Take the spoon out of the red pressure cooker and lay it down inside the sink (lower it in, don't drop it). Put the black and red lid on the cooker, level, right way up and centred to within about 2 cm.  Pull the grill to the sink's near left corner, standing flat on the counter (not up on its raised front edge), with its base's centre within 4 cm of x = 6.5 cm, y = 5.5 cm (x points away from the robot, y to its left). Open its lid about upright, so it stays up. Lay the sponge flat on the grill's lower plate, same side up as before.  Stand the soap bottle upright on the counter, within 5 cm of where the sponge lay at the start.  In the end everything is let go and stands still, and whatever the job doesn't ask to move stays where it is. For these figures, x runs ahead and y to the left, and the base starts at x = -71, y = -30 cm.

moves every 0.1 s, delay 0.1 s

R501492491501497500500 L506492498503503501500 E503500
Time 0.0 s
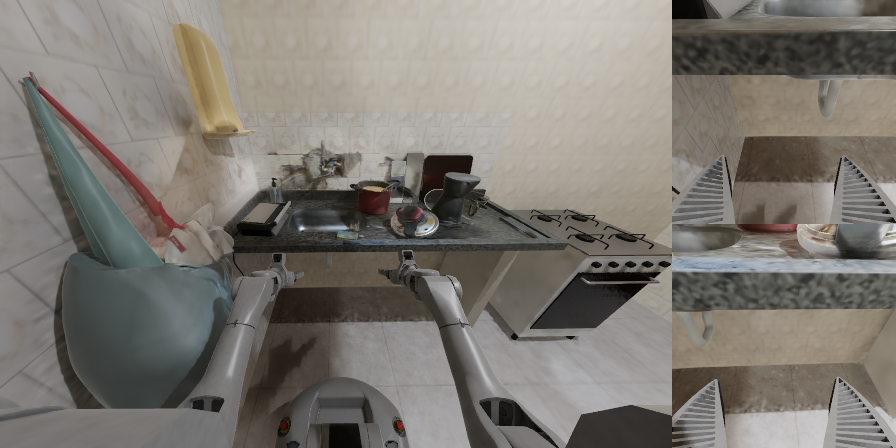C530 R568659414500564577600500501119e556604262 L447662413497563577600504501119e437604263 E500530

R501485483502494499500 L512486496505507503500
R503477468504490498500 L521476492509512505491
R503470457505487498500 L526468490512516506491
R507468450505486497500 L528466487513518507490
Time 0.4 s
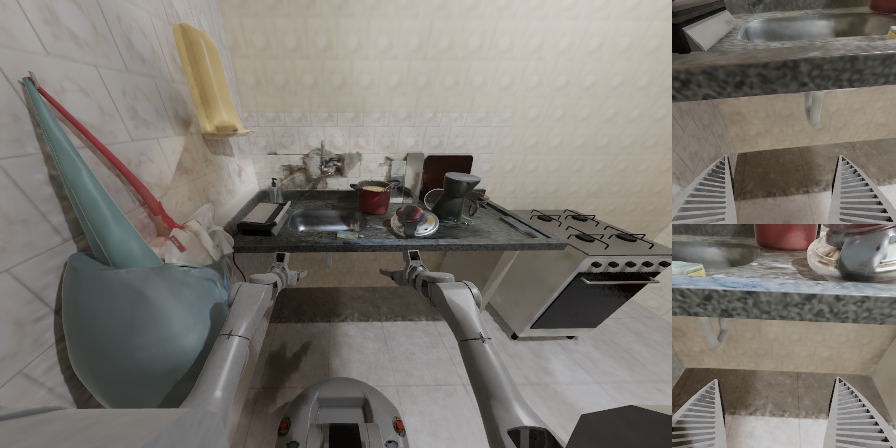C530 R568647404489559580599498514119e564606251 L457651411507553584598510486109e432604257 E500530

R505467448505485496500 L528465487513518508494
R504465448506484496500 L530465487513518508490
R502465449506483497500 L531464487514518508493
R501466449505483497500 L532464487514519508490
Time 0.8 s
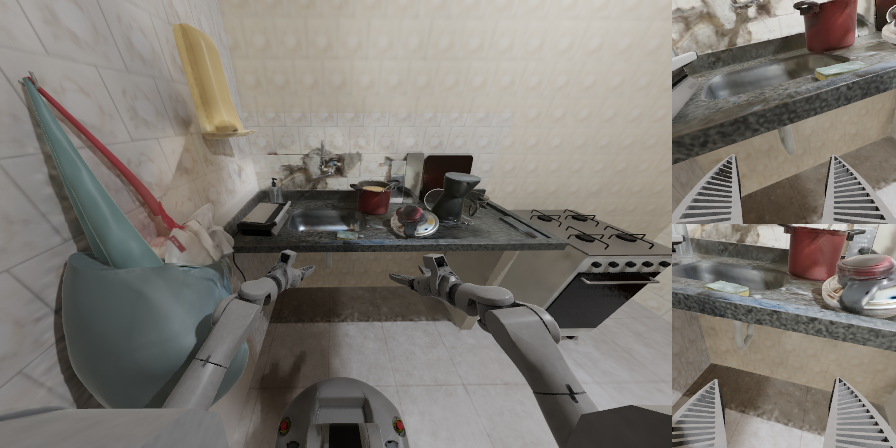C530 R570631385473552581593492535119e579604231 L470636406525537589590525464096e422601249 E500530

R500465449505484497500 L532464486514519507493
R499465448506484497500 L532463487514519507490
R499466448506484497500 L533464487514519508493
R499468450505484497500 L533464488514518508490
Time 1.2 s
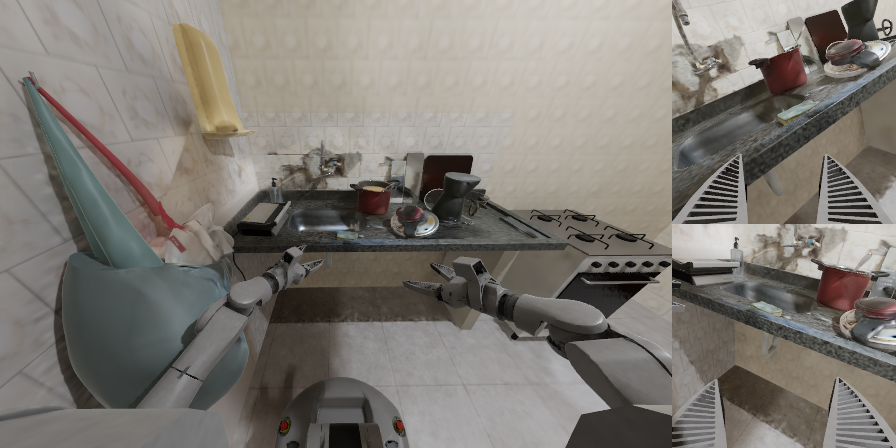C530 R571615365457546578583485554119e590596215 L484620400546523586575542448081e412596248 E500530

R499468452505485498500 L532463488514518507493
R499475463504488498500 L532462489514519507490
R499483473502492499500 L532462490514519508493
R499491486501496500500 L532461490514518508490
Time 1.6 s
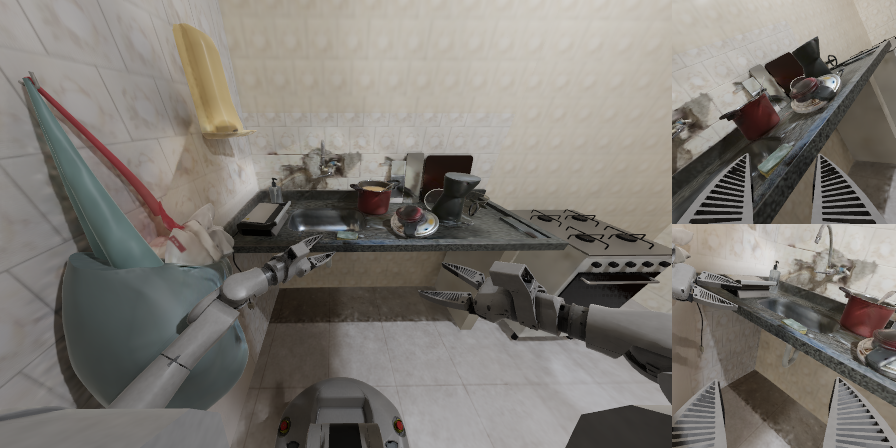C530 R571604350446543572572479567119e593590206 L498605395566513574555559441067e406591254 E500530

R499498495 L531460490515518507493
L530461491515518507491
L529461491514517507494
L522468494511513506494
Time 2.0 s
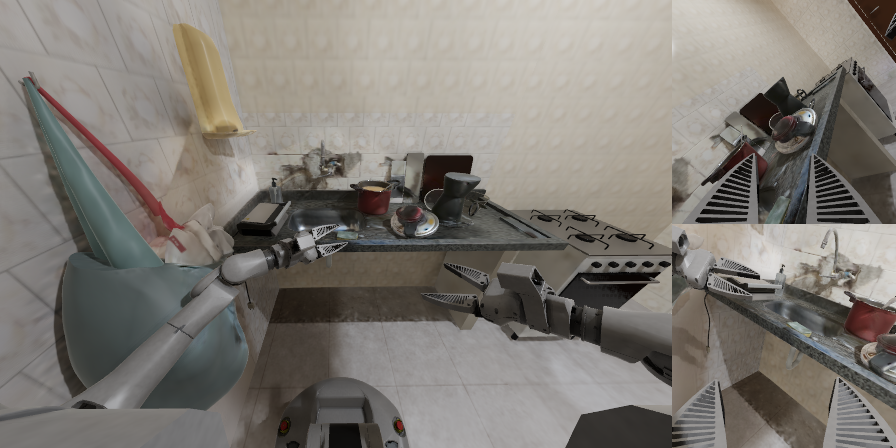C530 R571603349445543572571479567119e594590205 L511590389582507556533575443054e403586264 E500530

L516476497508509504500
L508487499504505502500
L502495500
hold
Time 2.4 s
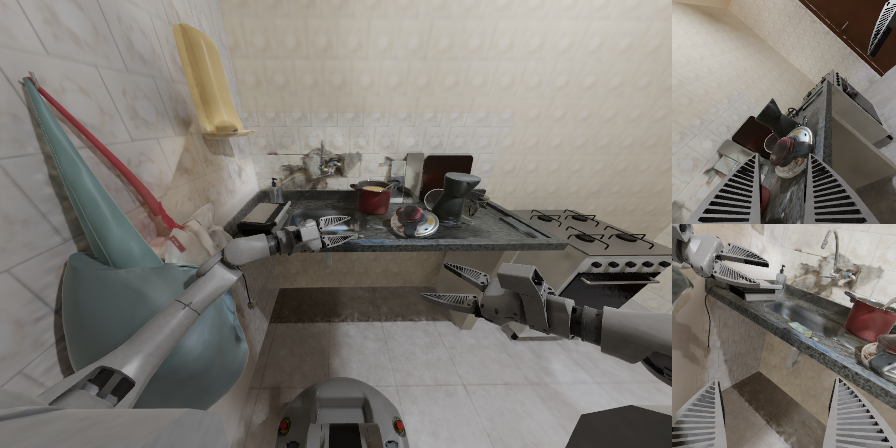C530 R570603348445542572571479567119e594590205 L515584389586506550526580446050e403584271 E500530

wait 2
B505498500
B509496500
B514494500
B517492500
B519490500
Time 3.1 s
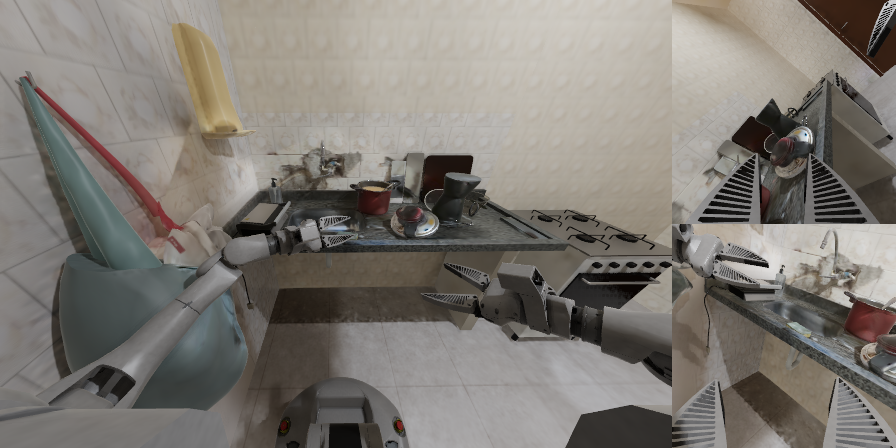C530 R570601350445542572571479567119e593587206 L515582390587507550525580446050e403581272 E500530

B520490500
B521489500
B521489500
B521489500
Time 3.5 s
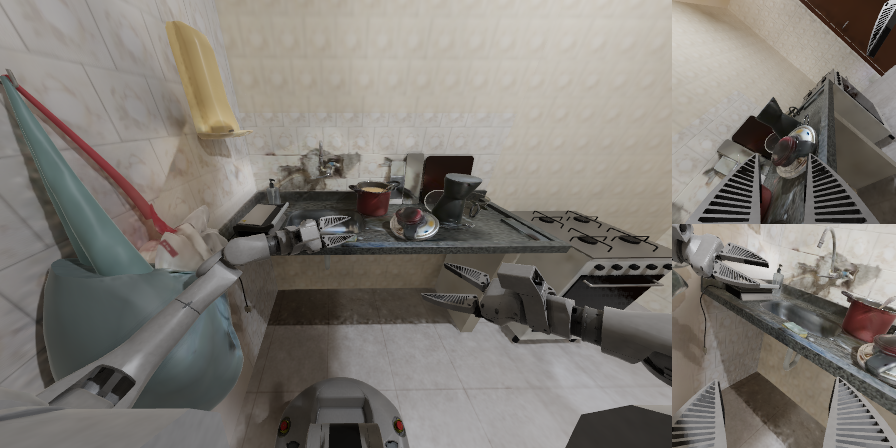C530 R571602348445542572571479567119e593589204 L515584388587507549525580446050e403583271 E500530

B521489500
B521490500
B521490501
B520490500
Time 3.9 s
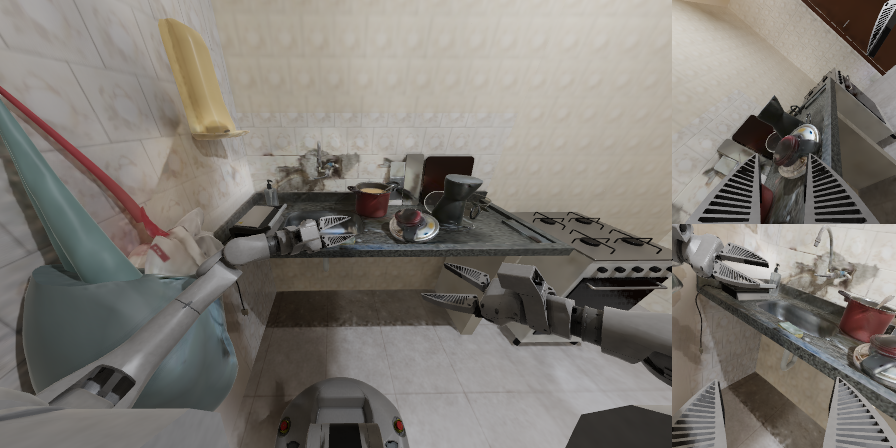C529 R568598350445542572571479567119e590584206 L512579390587507549525580446050e400578273 E500530

B520490500
B520490501
B520490500
B521489500
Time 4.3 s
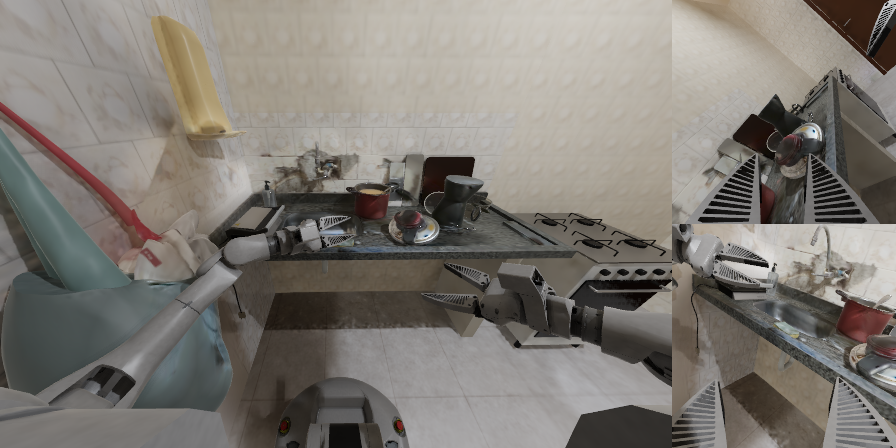C530 R570604351444542571570479568119e595590208 L514585391586507551526580446050e403584272 E500530

B521489501
B521489501
B521489500
B521490500
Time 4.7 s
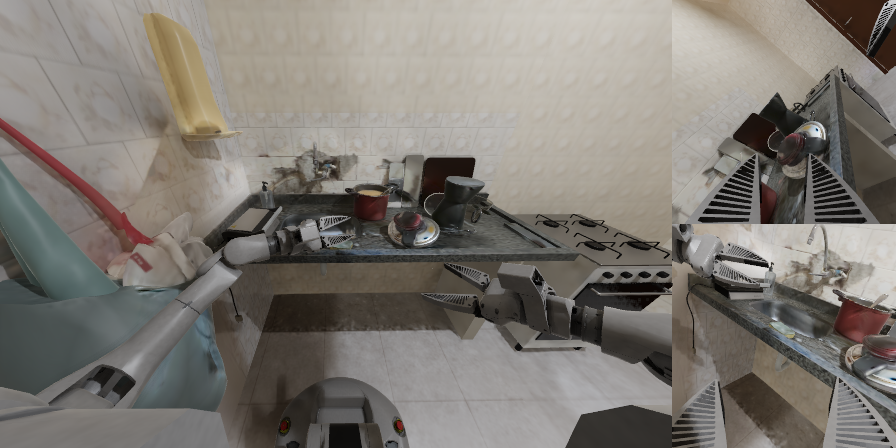C531 R570603349444542571570479568119e595589205 L514584388586507551526580446050e404583269 E500530

B521490500
B521490500
B520490501
B520490501
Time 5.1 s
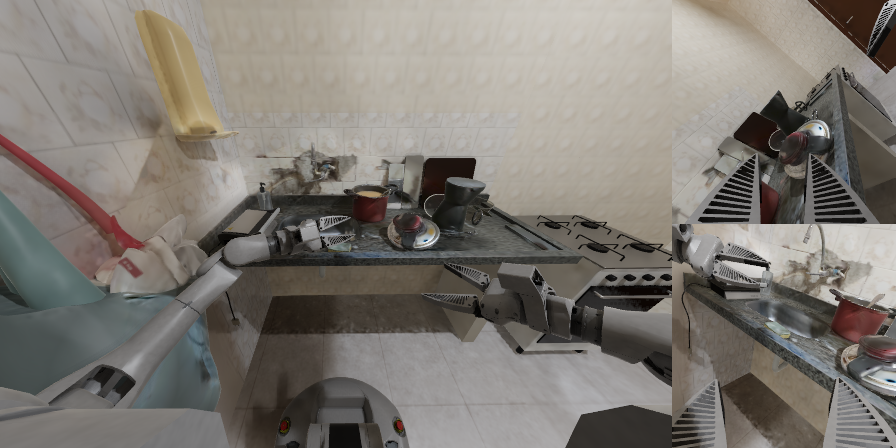C530 R571603349445542572571479567119e594589205 L515584389586507550525580446050e403583271 E500530

B520489500
B520489500
B521489501
B521490501
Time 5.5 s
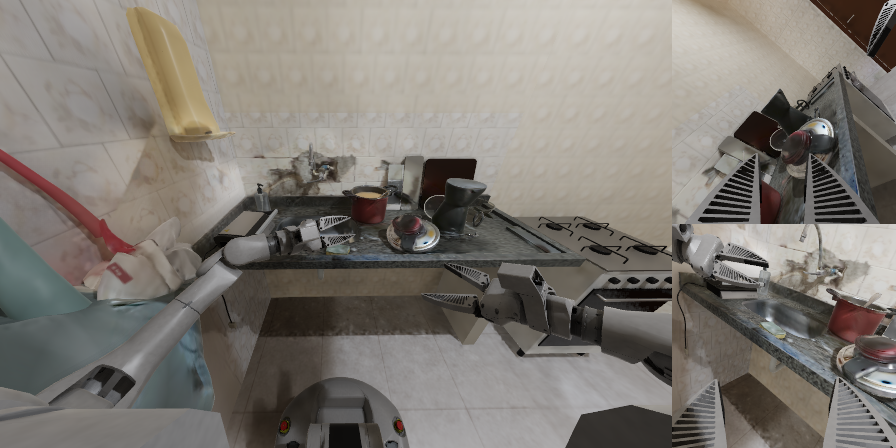C530 R568598350444542571570479568119e593584207 L512580389586507551526580446050e402579271 E500530

B521490500
B521490500
B521490501
B521489500
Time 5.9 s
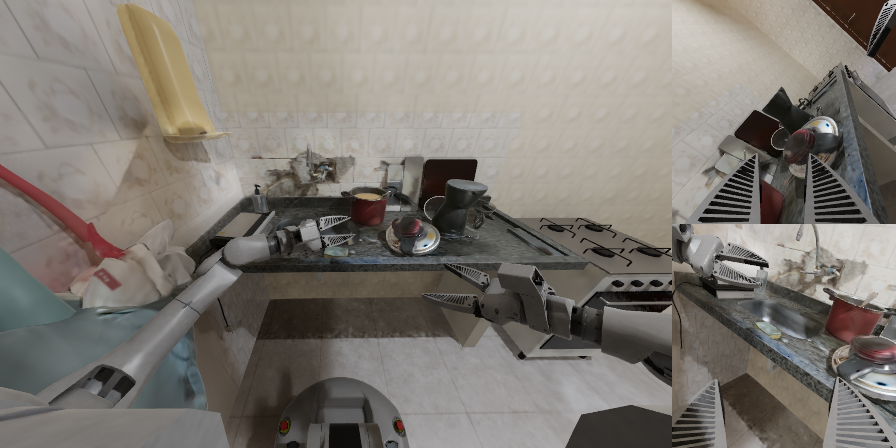C529 R569601350445542572571479567119e590588206 L513583391587507549525580445050e401582274 E500530

B520489500
B520489500
B520490501
B521490500
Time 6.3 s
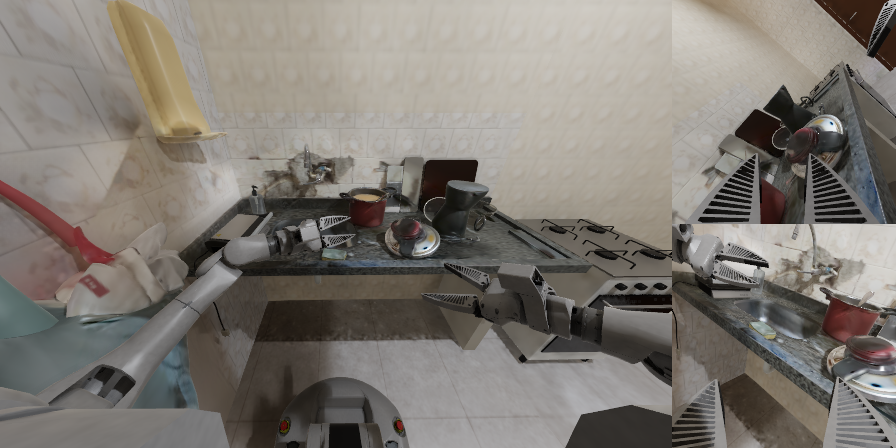C530 R572600351445542572571479567119e595587207 L517582391587507550525580446050e405581274 E500530

B521490500
B521490501
B521489501
B521489500
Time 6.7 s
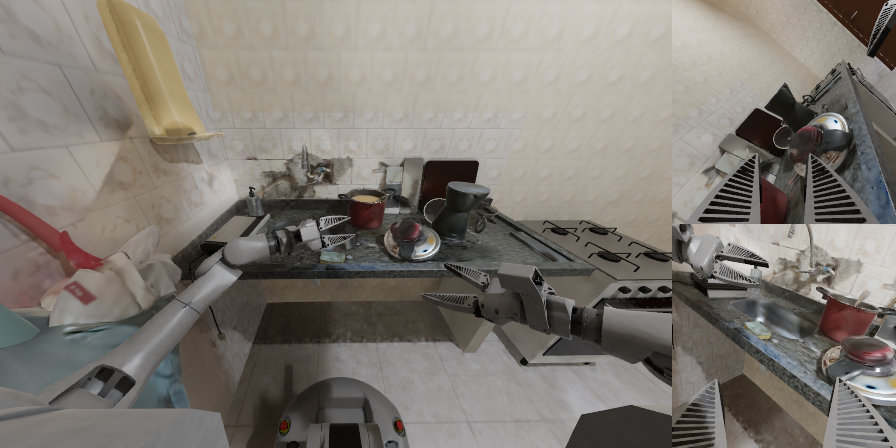C530 R571604349444542571570479568119e595590205 L515585388586507550525580446050e404584270 E500530

B520489500
B520490501
B520490501
B521490500
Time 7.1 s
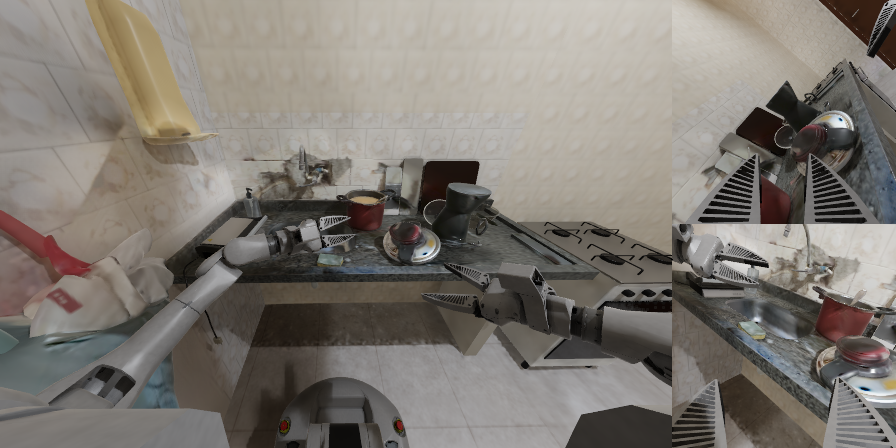C530 R569604348445542572571479567119e591590205 L513585389587507550525580446050e401584271 E500530

B521490500
B521490501
B521489501
B521489500
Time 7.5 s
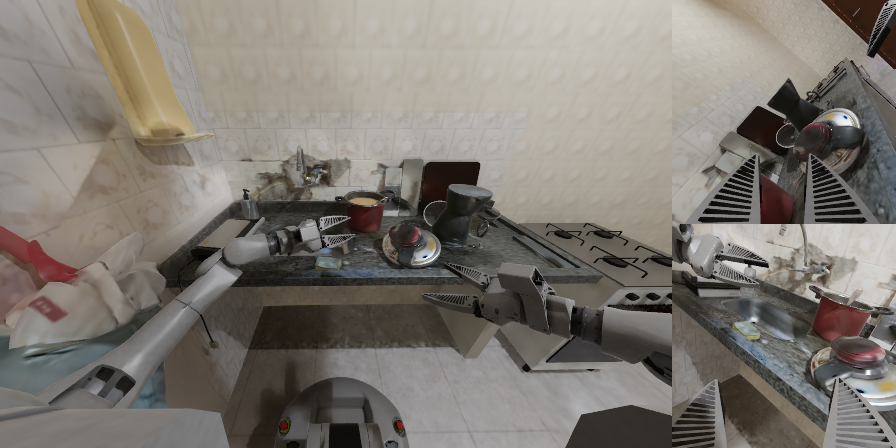C530 R570598351445542572571479567119e593585207 L514580392587507550525580446050e402579274 E500530

B520489500
B520489501
B520490501
B520490500
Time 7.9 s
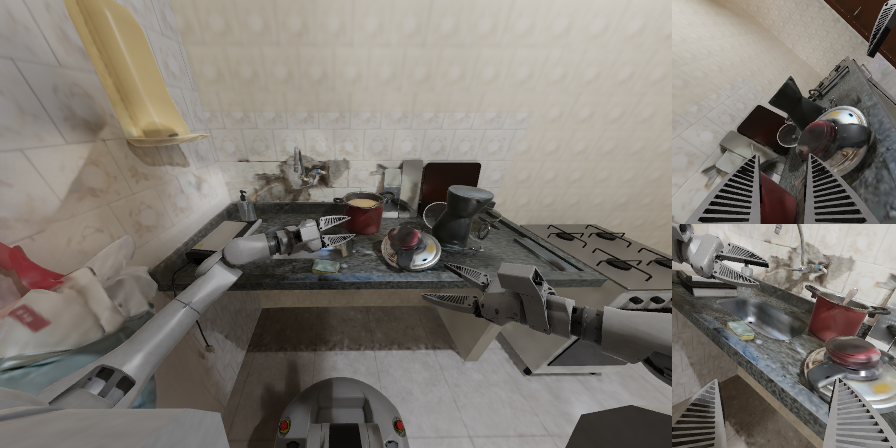C530 R570602350444542572571479567119e593588207 L514583390586507550525580446050e402582273 E500530

B521490500
B521490500
B521490500
B521489501
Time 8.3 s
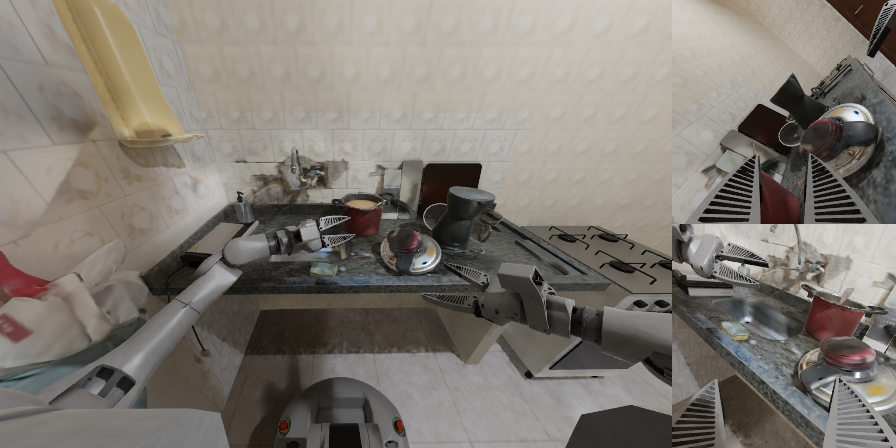C530 R567603352444542571570479568119e592589209 L511584391586507551526580446050e401583272 E500530

B521489501
B521489500
B521490500
B520490501
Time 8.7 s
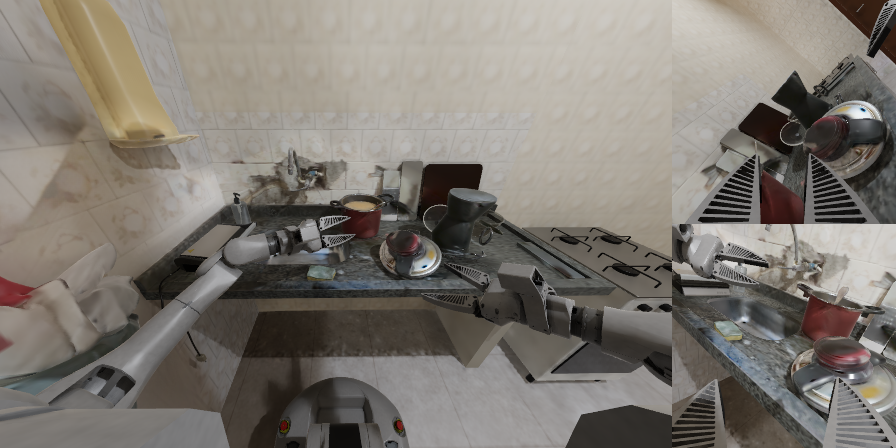C529 R569601351445542572571479567119e591587207 L513582391587507550525580446050e401581274 E500530

B520490501
B520490500
B520490500
B521489500
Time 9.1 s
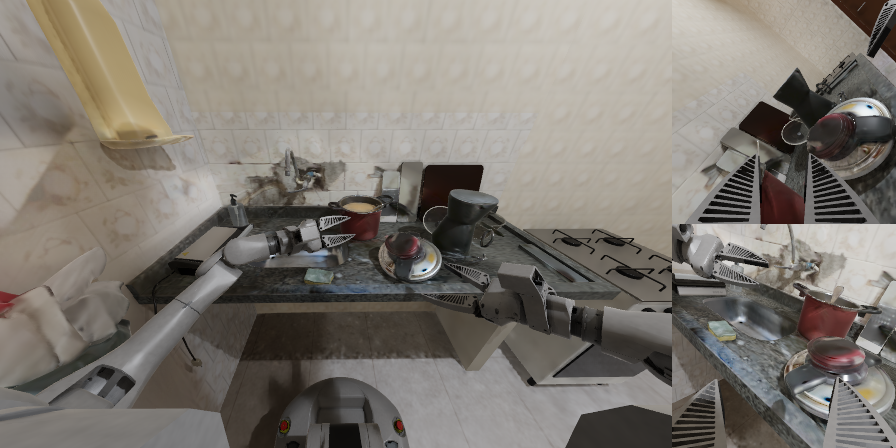C529 R571598355444542571570479568119e595585212 L515580395586507550526580446050e404579277 E500530

B521489501
B521489501
B521489500
B521490500
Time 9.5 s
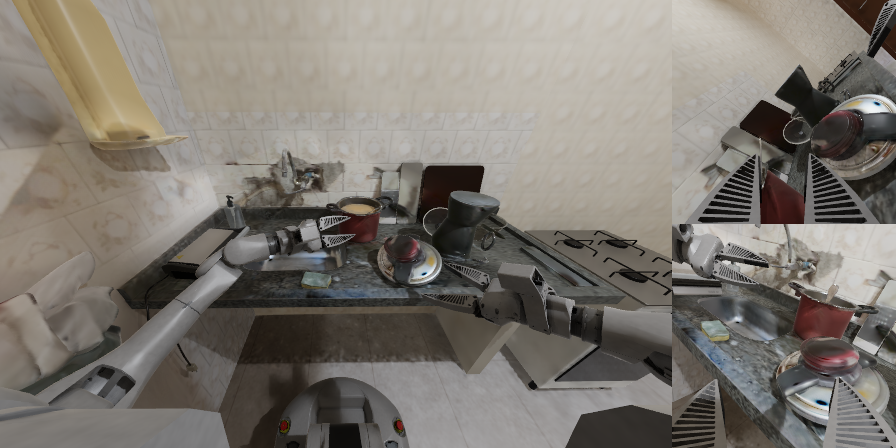C530 R571604348445542572571479567119e594590204 L515585388587507550525580446050e403584271 E500530

B521490501
B520490501
B520490500
B520490500
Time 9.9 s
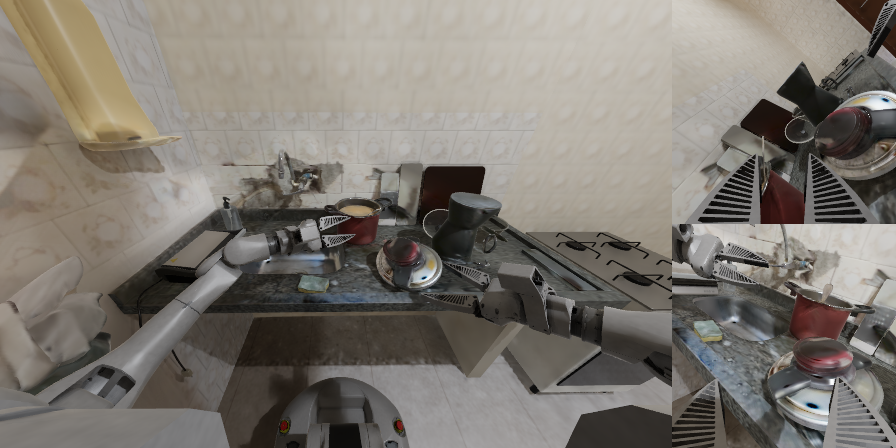C530 R570600349445542572571479567119e593586205 L514581389587507550525580446050e402580272 E500530

B520489500
B521489500
B521489500
B521490501
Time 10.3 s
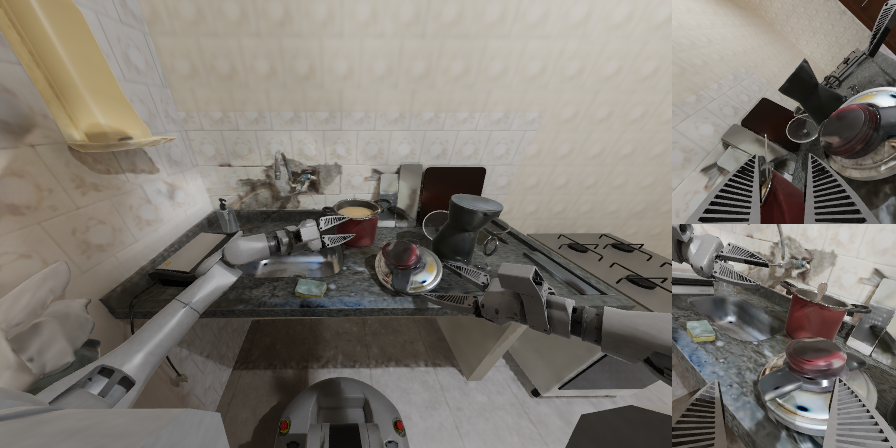C530 R569602347444542572571479567119e592589203 L514584387586507550525580446050e402583270 E500530

B521490501
B521490501
B521490500
B520489500
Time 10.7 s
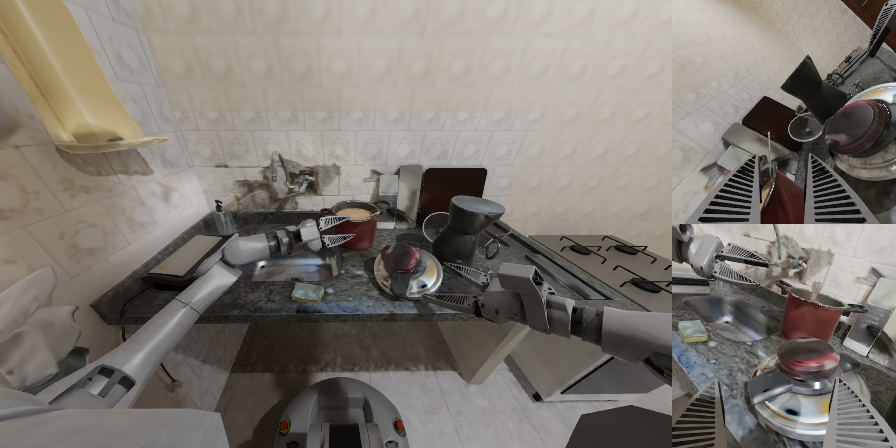C530 R568601351444542571571479568119e592587207 L513582391586507550525580446050e401581273 E500530

B520489500
B520489501
B521490501
B521490500
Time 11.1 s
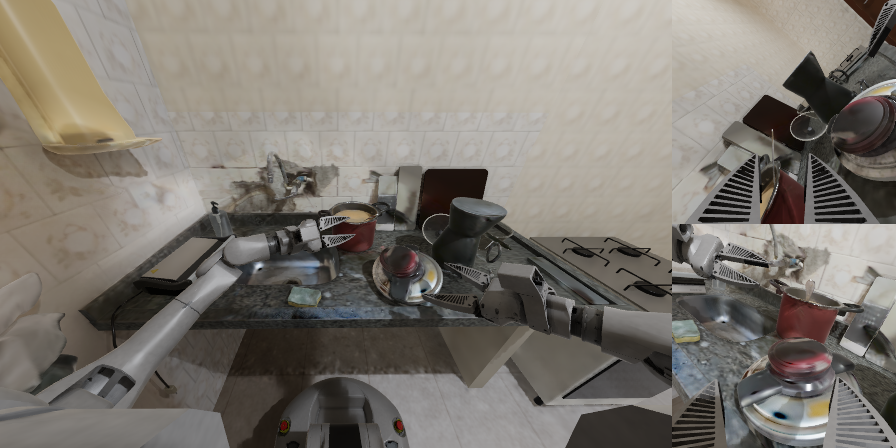C530 R569599346445542572571479567119e592585202 L513581386587507550525580446050e401580269 E500530

B521490500
B521490501
B521489500
B520489500
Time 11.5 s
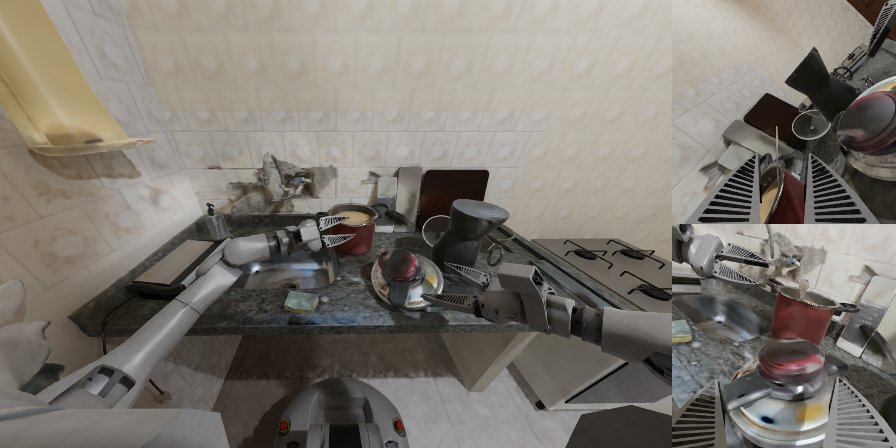C529 R569600348445542572571479567119e592587204 L514582389587507550525580446050e402581271 E500530

B520489501
B520490501
B520490500
B516492500
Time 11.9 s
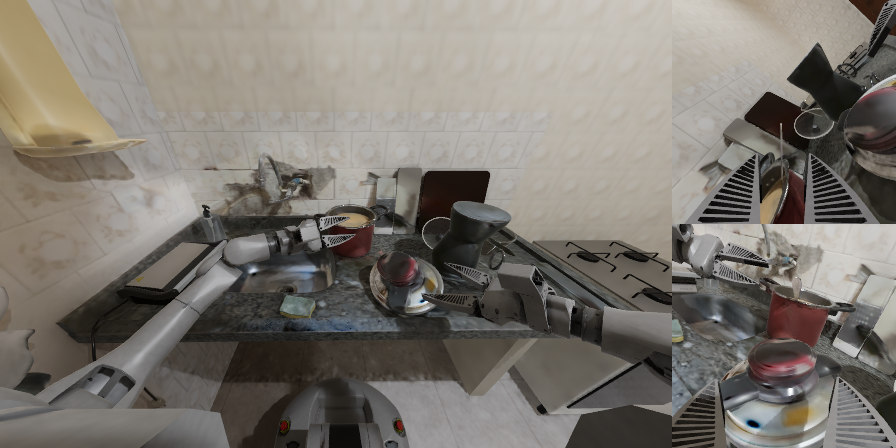C530 R567602346445542572571479567119e589588202 L512583386587507549525580445050e399582270 E500530

B512494500
B508496500
B505497500
hold
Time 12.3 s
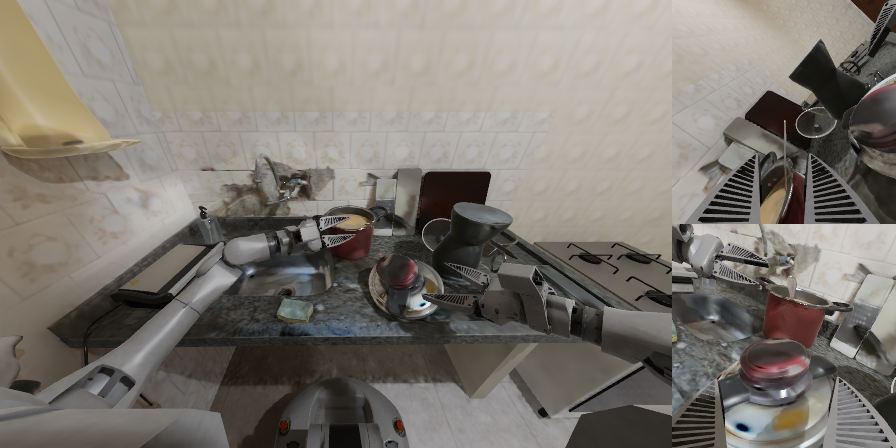C530 R568603347445542572571479567119e590589203 L513584387587507549525580445050e401584271 E500530

hold
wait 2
L511502507
L522504513500500499500
L532502521500499498492
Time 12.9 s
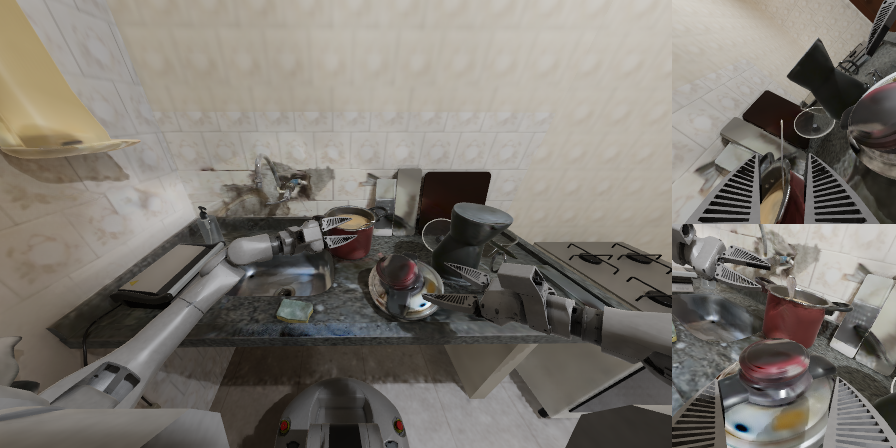C530 R569603343444542572571479567119e593590200 L518587385587507549525580445050e405584269 E500530

L538502526500499498492
L534498523500499498487
L527495520501499498490
L515496512501499499464
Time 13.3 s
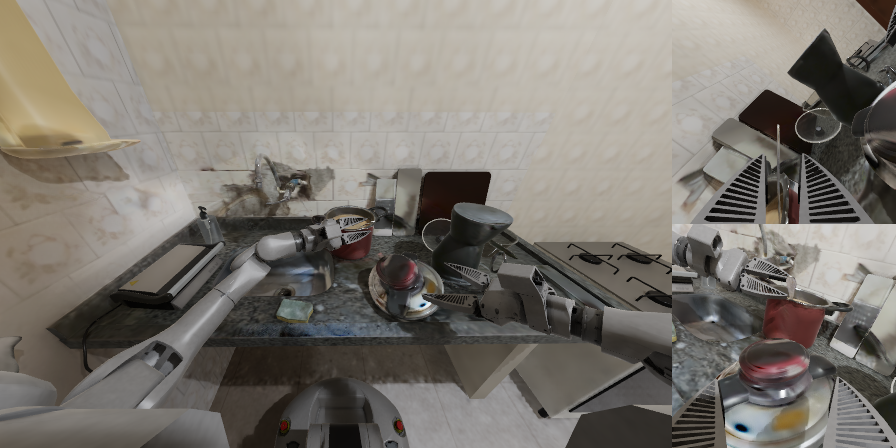C530 R569603344444542572571479567119e593590200 L532588394586506550527579445032e413586277 E500530

L505496505500499499469
L500498502500500500490
hold
hold
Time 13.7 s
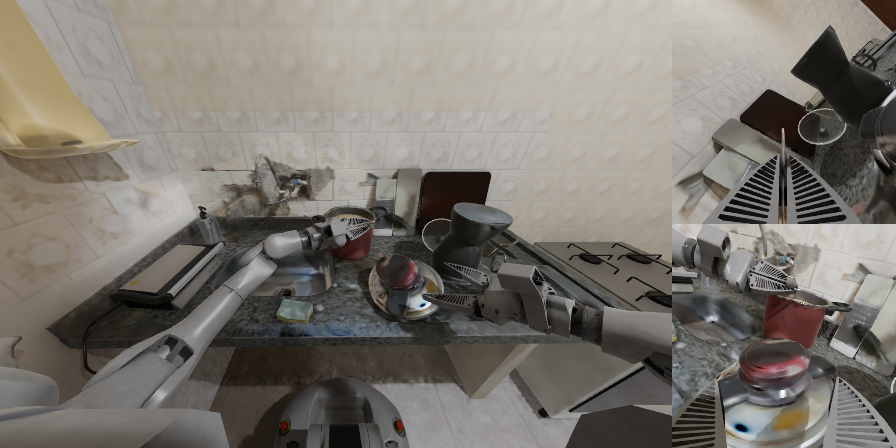C530 R569603344444542572571479567119e593590200 L533588395586505550527579445004e415586280 E500530

hold
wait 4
L502487497501500500496
L504475494502500501496
L505456491504501502496
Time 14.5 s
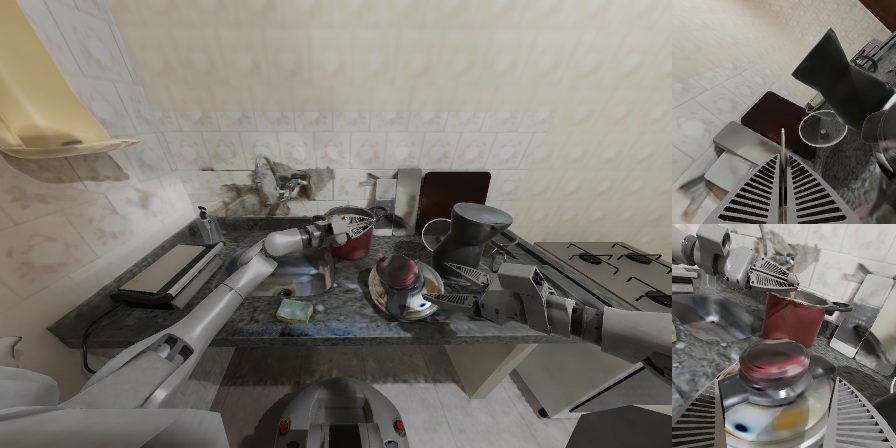C530 R569603344444542572571479567119e593590200 L534582394587505550526580447004e414585280 E500530

L505445489505502503496
L502436487506501505496
L499436486506499506496
L479449485504494511496
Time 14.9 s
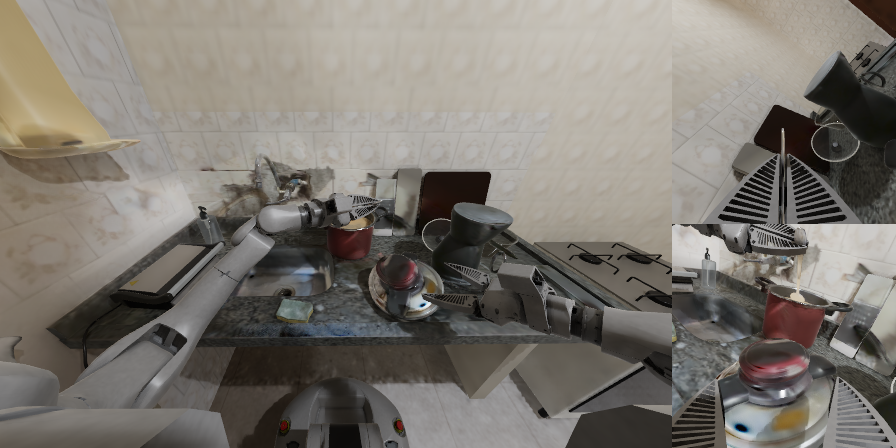C530 R569603344444542572571479567119e593590200 L535559388587507549520586452004e410581282 E500530

L460464484501490516496
L445486486499486519496
L437501487498484519496
L436517490495484519496
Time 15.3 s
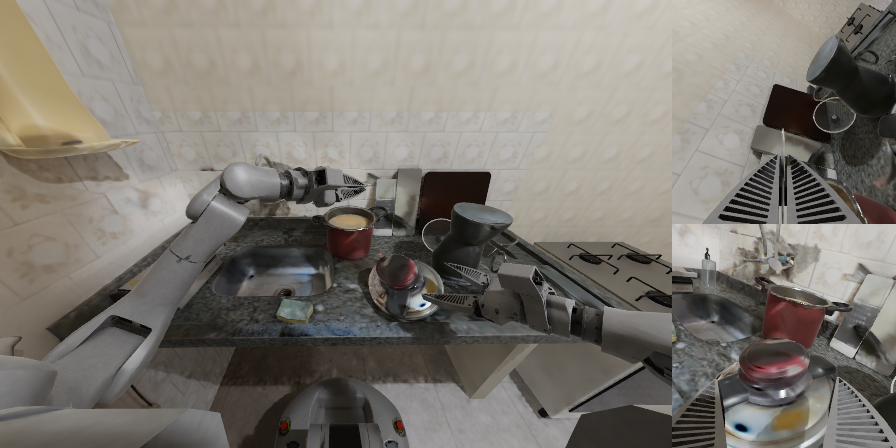C530 R569603344444542572571479567119e593590200 L515551382573527563507588454004e400572280 E500530

L438527492494484519496
L446539498494486517496e472460489
L456549501493488515496e477463490
L463557506492490512496
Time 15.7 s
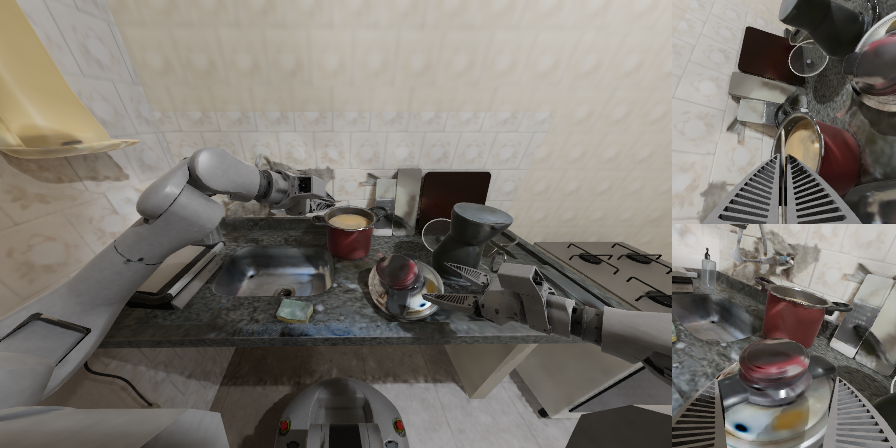C530 R569603344444542572571479567119e593590200 L494568380551550570495583444004e391561277 E500530

L471558509492492509496
L475563509492493508496
L476562510492493507496e499493504
L476563510492493507496e502494508
